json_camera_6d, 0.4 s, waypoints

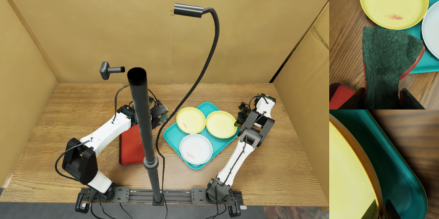R 426 92 1082, -38 47 79, 92 24 30, 3. L -36 60 932, 47 19 86, 55 70 -46, 33. Camera 994, -2 -57 -82
{"right": {"position": [0.426, 0.092, 1.082], "rotation": [0.050, -0.847, 0.530, 0.924, 0.241, 0.298], "gripper": 0.003}, "left": {"position": [-0.036, 0.060, 0.932], "rotation": [0.690, -0.690, -0.219, 0.552, 0.698, -0.456], "gripper": 0.033}}

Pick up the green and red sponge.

{"right": {"position": [0.427, 0.114, 1.096], "rotation": [0.050, -0.816, 0.576, 0.922, 0.260, 0.288], "gripper": 0.000}, "left": {"position": [-0.036, 0.060, 0.932], "rotation": [0.693, -0.684, -0.226, 0.551, 0.706, -0.445], "gripper": 0.000}}
